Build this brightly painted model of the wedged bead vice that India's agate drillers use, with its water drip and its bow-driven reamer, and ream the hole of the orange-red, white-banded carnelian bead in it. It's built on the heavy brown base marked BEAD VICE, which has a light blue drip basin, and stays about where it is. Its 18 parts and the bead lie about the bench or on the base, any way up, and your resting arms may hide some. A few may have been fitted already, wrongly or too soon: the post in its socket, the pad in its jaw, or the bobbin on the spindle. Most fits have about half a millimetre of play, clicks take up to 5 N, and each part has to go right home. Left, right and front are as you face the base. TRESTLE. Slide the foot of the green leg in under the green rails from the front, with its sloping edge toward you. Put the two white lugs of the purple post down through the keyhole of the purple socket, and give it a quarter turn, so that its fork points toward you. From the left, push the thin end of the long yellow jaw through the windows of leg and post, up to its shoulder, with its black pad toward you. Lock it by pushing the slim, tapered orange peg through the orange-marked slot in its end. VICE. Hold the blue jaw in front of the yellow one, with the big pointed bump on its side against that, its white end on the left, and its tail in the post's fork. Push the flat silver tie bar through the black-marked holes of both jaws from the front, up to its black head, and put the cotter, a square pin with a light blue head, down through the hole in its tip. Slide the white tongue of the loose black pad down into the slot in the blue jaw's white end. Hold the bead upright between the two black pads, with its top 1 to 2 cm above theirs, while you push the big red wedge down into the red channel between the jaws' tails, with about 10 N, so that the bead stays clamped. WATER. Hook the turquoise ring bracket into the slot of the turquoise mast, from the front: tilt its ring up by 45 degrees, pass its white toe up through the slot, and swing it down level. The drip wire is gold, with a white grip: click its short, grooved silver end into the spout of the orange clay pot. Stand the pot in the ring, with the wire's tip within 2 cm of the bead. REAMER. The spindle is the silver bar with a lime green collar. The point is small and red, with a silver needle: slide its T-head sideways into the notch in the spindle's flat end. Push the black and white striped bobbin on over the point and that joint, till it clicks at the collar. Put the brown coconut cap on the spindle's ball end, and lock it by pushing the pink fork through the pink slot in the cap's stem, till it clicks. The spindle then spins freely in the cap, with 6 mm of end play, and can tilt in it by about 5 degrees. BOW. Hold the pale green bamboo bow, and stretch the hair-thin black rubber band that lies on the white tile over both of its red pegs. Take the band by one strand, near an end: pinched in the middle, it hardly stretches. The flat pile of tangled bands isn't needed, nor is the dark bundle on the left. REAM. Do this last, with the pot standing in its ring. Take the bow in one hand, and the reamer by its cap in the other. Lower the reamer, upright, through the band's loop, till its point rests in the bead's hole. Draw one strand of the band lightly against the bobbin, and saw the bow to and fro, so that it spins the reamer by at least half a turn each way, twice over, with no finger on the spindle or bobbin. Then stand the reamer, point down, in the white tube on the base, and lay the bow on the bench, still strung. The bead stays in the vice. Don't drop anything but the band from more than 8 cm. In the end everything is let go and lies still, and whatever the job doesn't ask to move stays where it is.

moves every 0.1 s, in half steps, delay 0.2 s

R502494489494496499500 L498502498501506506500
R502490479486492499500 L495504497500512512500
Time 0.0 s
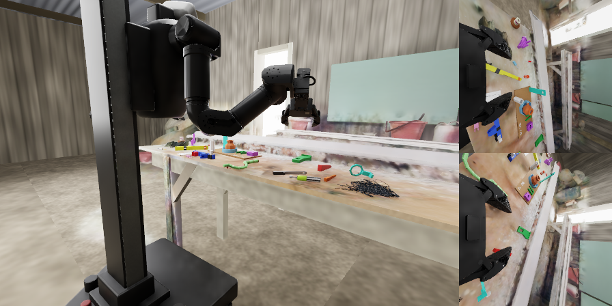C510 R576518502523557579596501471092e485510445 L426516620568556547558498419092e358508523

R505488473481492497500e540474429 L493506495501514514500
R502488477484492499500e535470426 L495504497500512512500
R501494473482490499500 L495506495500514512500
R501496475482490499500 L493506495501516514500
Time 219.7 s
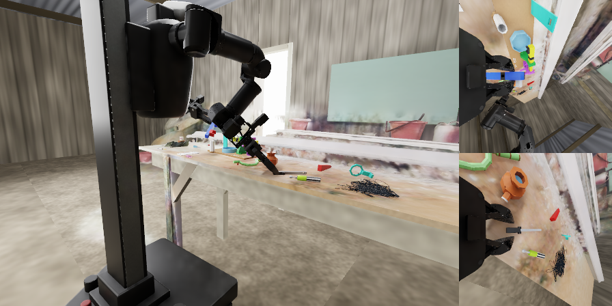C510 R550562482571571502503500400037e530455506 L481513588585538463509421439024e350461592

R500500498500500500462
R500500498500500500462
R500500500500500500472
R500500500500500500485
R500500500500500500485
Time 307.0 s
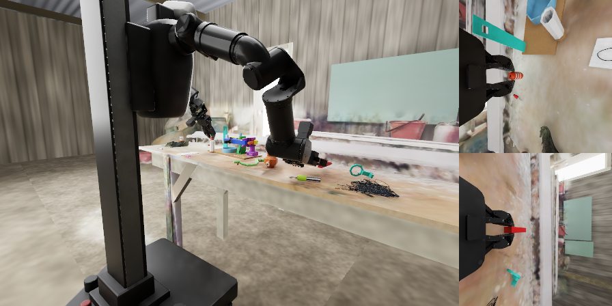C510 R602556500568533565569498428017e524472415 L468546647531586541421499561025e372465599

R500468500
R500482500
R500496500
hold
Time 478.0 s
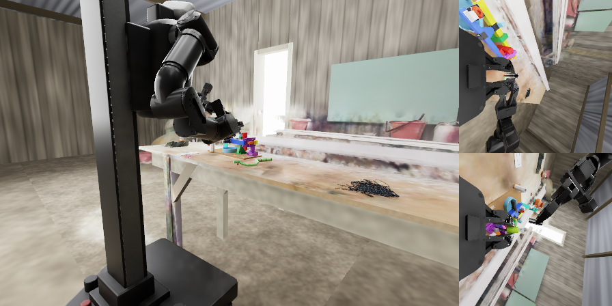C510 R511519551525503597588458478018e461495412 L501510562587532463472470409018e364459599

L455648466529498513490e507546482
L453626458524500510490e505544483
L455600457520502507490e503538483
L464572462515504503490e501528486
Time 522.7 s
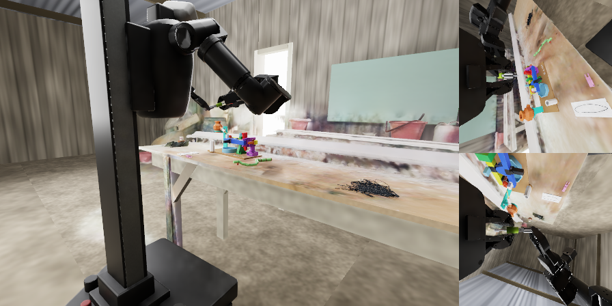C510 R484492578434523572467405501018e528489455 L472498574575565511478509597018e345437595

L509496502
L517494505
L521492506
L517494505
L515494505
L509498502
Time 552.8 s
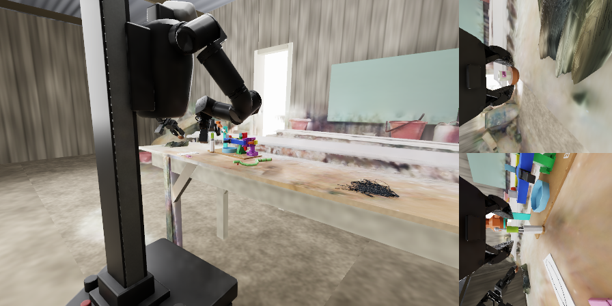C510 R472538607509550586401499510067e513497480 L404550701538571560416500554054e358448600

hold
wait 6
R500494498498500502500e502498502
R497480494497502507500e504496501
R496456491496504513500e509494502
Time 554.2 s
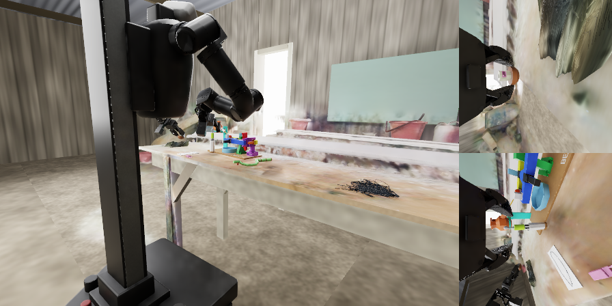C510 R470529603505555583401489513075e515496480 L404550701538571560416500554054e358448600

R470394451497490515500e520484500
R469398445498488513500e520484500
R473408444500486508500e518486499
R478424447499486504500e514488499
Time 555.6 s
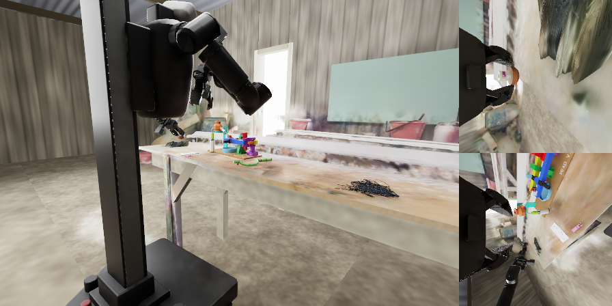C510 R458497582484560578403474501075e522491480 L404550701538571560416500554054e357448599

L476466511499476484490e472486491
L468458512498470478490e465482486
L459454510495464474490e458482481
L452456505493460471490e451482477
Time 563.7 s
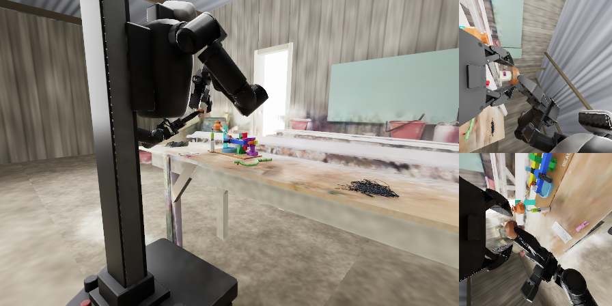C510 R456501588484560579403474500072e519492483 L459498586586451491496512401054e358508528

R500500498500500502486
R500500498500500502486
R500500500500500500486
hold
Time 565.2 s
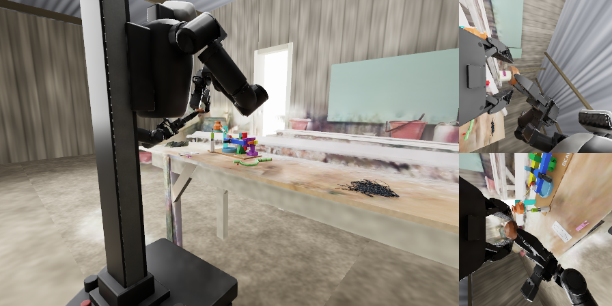C510 R456501588484560579404474500054e519492483 L459498586586450491496512401073e358508528

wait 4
L484510503
L470516504
L469520508e476490515
L473516507e475490517
L482516499
L484512499
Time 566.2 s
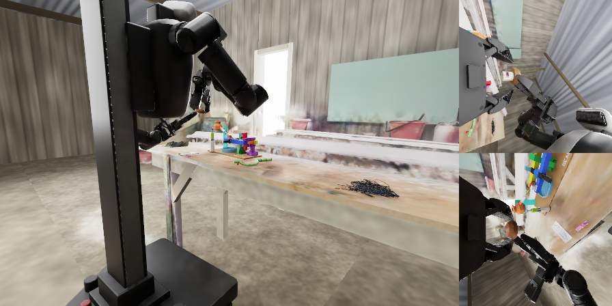C510 R456501588484560579404474500054e519492483 L454500587586450491496512401073e356507529

L486510501
L486508503
L487508505e486494511
L487508505e484494513
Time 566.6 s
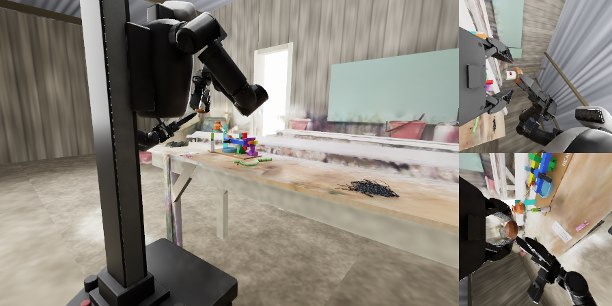C510 R456501588484560579404474500054e519492483 L452502587586450491496512401073e354507530

L490510500
L494504501
L496502501
hold
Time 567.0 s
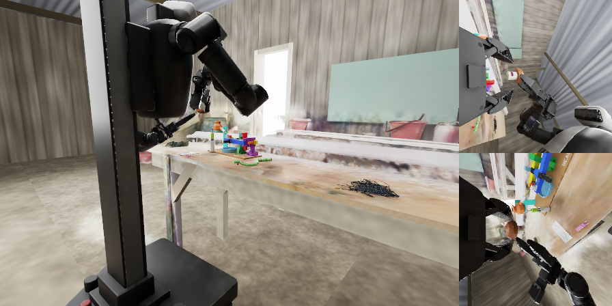C510 R456501588484560579404474500054e520491483 L450503587586450491496512401073e352506531

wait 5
R531488492501500494490e523484492
R590466479503502483490e560456471
R608454478506504479490e567448465
R561468491506502487490e535470479
R511488496
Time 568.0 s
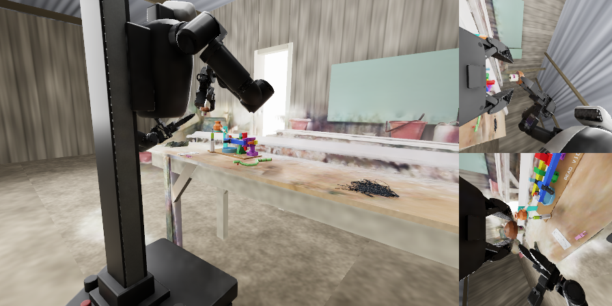C510 R467498585489560579402481501054e525488480 L449503588586450491496512401073e352506531

R498498498
hold
hold
hold
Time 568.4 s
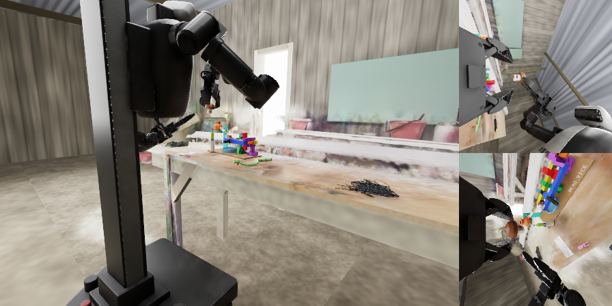C510 R472495585491559580401485501054e529484478 L449503588586450491496512401073e352506532

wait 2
L509502492501506504500e496498509
L533512469507522517500e487492531
L556530439516542532500e480486557
L560552418525554546500e477476582
L544584408531558559500e471464595
L512614421538558570500e469450604
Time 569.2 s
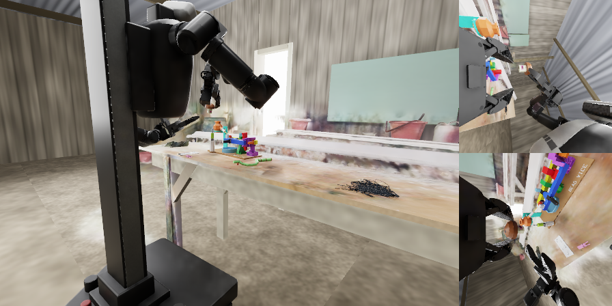C510 R472495585491559580401484501054e529484478 L457509578589468469473516405073e349503540

L470638449543550577500e470440603
L432642486547540579500e471430595
L411628523546530573500e475428582
L405600548542522561500e480434569
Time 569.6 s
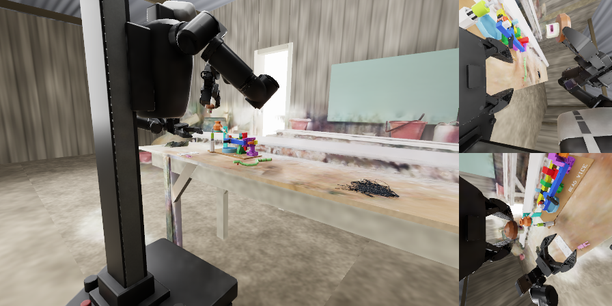C510 R472495585491559580401484501054e529484478 L456536565572527436432513428073e343493559

L417570554535514546500e485446550
L448538538521506527500e491466528
L480512514508502511500e496486511
L496502503
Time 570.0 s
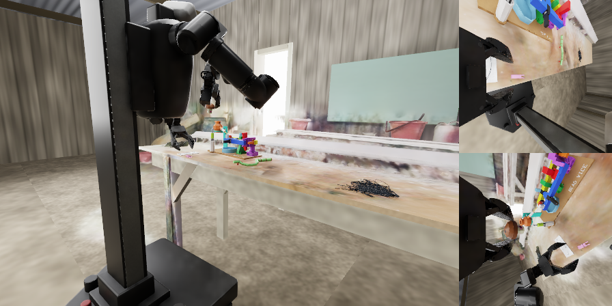C510 R472495585491559580401484501054e529484478 L438555574544568442420501440073e339481571

hold
hold
hold
L505508495500500500463
L510516488500498500463
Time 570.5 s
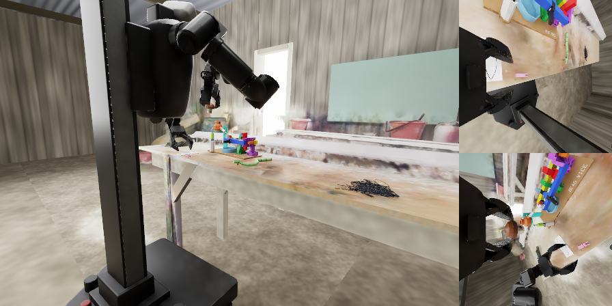C510 R472495585491559580401484501054e529484478 L436556575542570443420500440073e339480572

L508512488500498500471
L506510489500500500489
L508512490
L510512490
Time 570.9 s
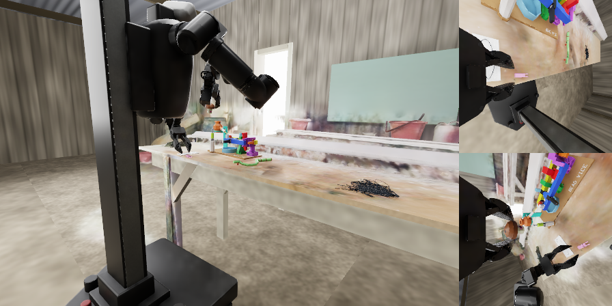C510 R472495585491559580401484501054e529484478 L437558573542571443420500440038e339481572

L507506495
L505506495
L507508495
L509508492
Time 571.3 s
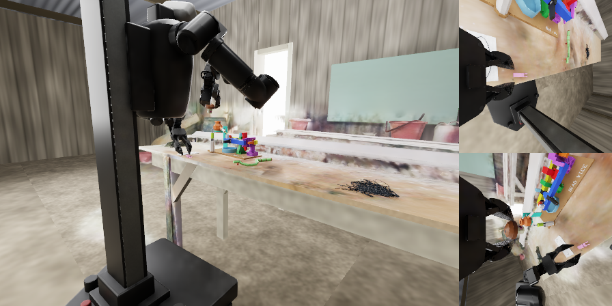C510 R472495585491559580401484501054e529484478 L438560572542571443420500440037e340482571

L507508495
L505508495
L504504497
L504500499
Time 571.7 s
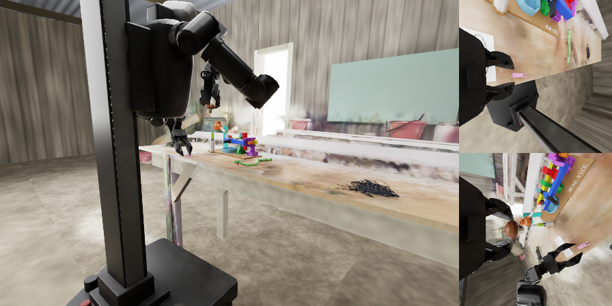C510 R472495585491559580401484501054e529484478 L439561571542571443420500440037e341483571

hold
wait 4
L500502500500498500463
L500502500500498500463
L498500498500500500474
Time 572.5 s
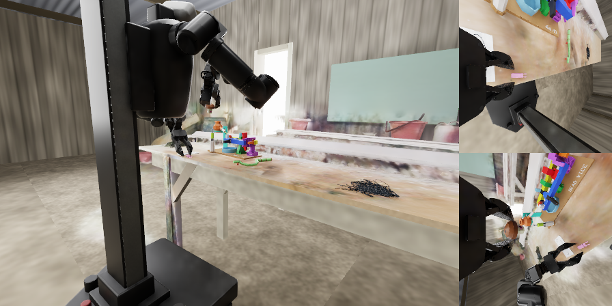C510 R472495585491559580401484501054e529484478 L440562571542571443420500440032e341484570

L500498500500500500488
L500498500500500500488
L500500500500500500488
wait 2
L500482500
L500464500
L500454502
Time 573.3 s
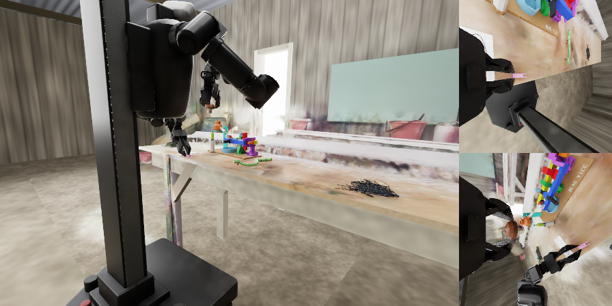C510 R472495585491559580401484501054e529484478 L440561570543571443420500439013e340483571

L498456502
L498474500
L500492500
hold
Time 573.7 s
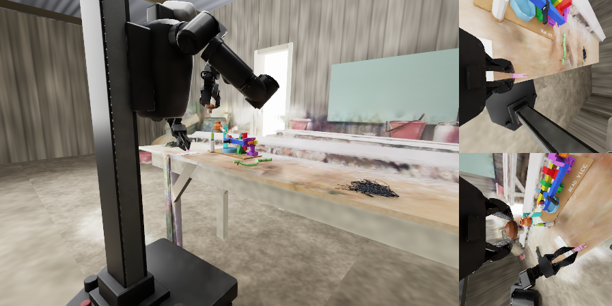C510 R472495585491559580401484501054e529484478 L440553570543571443420500440013e338480572

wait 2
R496508513498498500490e500496510
R492528542495494497490e500484535
R489556573490488492490e500468563
R494576589487484486490e498454578
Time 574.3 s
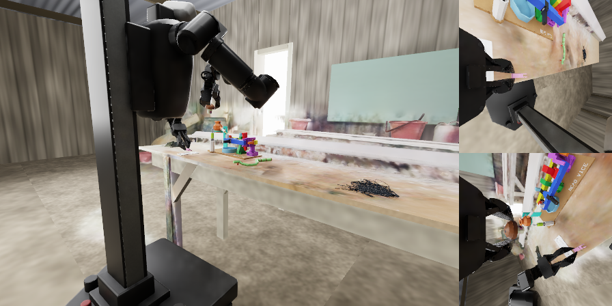C510 R471497587490560579401484499054e529483480 L440553571543571444420500440013e338479572

R510582588486486480490e497446580
R521574571486490480490e494448568
R521548545491494485490e496464543
R512518518497498493490e497484519
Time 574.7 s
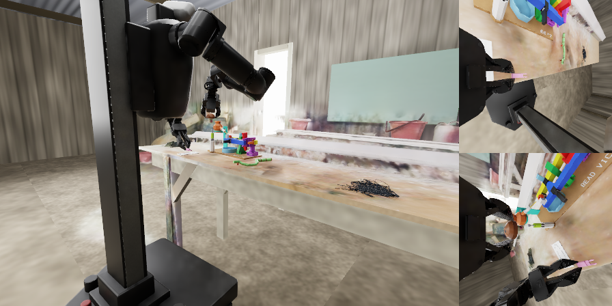C510 R471511603488567573401493490054e528476493 L440553570543571443420500440013e338479572

R503504504
hold
hold
hold
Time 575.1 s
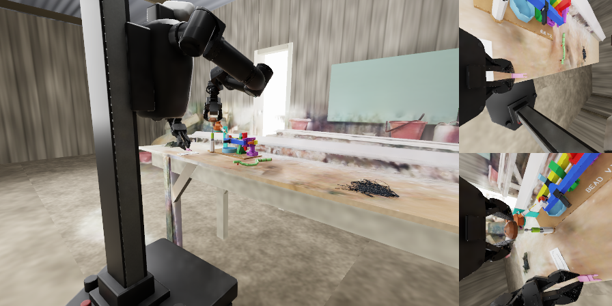C510 R473516607490570571401498489054e528472498 L440553570543571443420500440013e338479572

L500498512500496502490e500498502
L505494546503488506490e504492511
L507484592508476511490e506484523
L506474631513466516490e510474531
L502460650514460518490e511470535
L497448655511456516490e511466535
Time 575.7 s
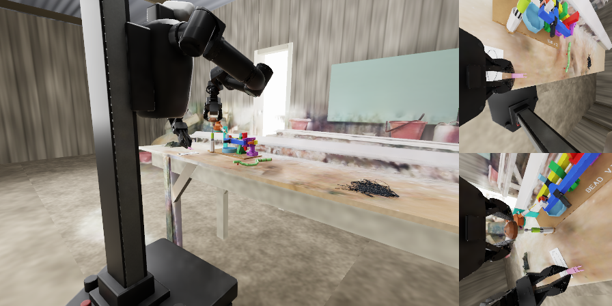C510 R473516607490570571401498489054e528472498 L441551582544575450428496430013e339477575

L489442647511456514490e508464533
L483442625510462512490e507466527
L485450594508470509490e504474520
L491466559505480505490e502484512
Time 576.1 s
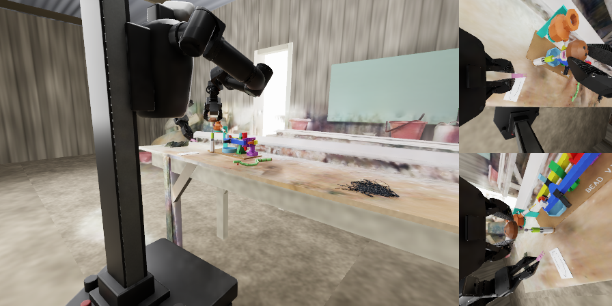C510 R473516607490570571401498489054e528472498 L439542610547583470453494412013e341471581

L495484525502492502490e501492504
L498494509
L499498504
L499498504
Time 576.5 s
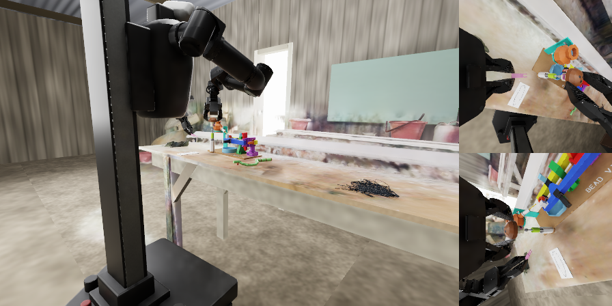C510 R473516607490570571401498489054e528472498 L437537620547585477464495407013e341468584

L499498504
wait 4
R500506500
R500512500498500502490
R500516500
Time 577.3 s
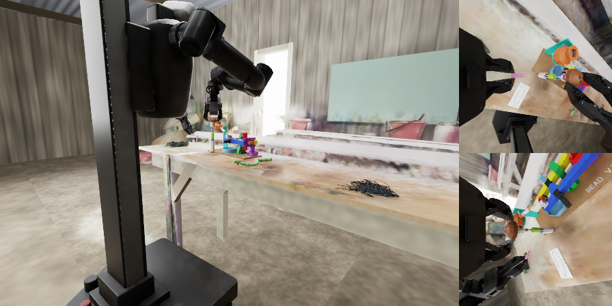C510 R473516607490570571401498489054e528472498 L437536621547585477464495407013e341468584

R500516502
R500514500
R500512500
R500512500
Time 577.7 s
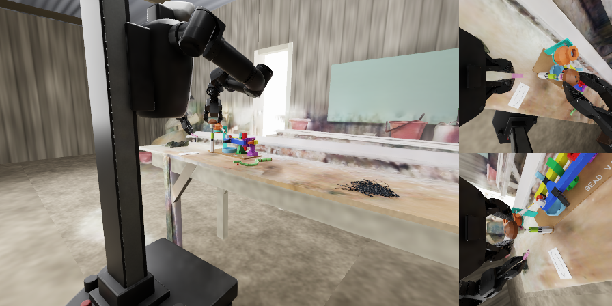C510 R473518607490570570401497488054e528473497 L437536621547585477464495407013e341468584

R502512500
R502510500
R502510500
R502512500
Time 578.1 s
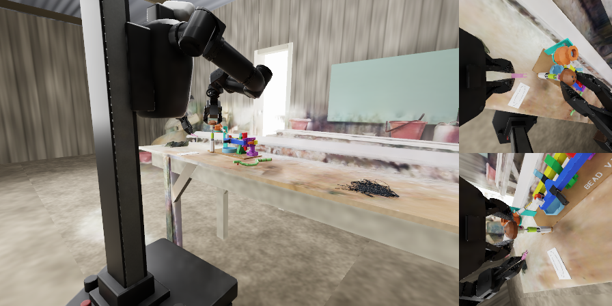C510 R473520607489570570401497488054e527473497 L437536621547585477464495407013e341468584

R502512500
R502510500
R502508500
R502508500
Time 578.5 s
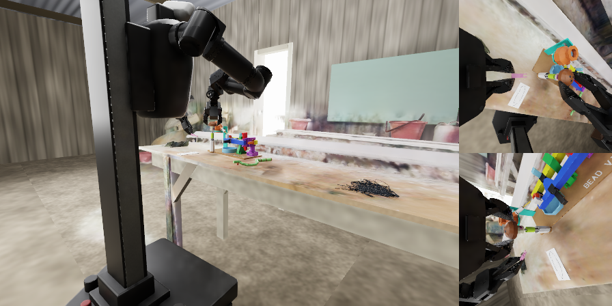C510 R472522607489570570401497488054e527474497 L437536621547585477464495407013e341468584

R502510500
R502510500
R502512500
R502508500
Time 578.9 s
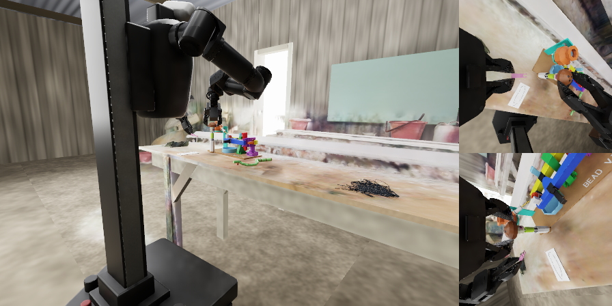C510 R472523608489570570401497488054e527475497 L437536621547585477464495407013e341468584

R502504500
hold
hold
hold
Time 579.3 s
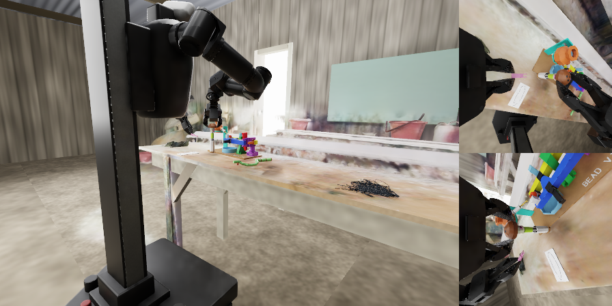C510 R472525607490570570401497488054e527475496 L437536621547585477464495407013e342469584

L542486484498504488490e510512500
L617456454491508465490e529532503
L636446442490510459490e537538503
L571470466494506479490e520522500
L519492490
hold
